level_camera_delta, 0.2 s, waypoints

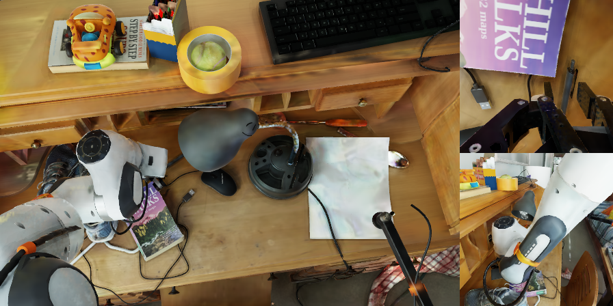R -187 1085 364, 20 96 18, -61 -2 79, 34. Camera 1115, 0 93 36, 100 0 0

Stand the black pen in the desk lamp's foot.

R502522513503500501501
